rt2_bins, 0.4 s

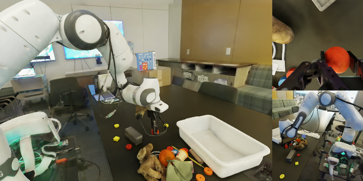R 639 173 56, 5 0 -100, 46 89 2, 40. Camera 262 -432 552, 39 87 -30, 91 -42 -6

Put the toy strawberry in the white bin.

0 183 95 169 121 105 155 255
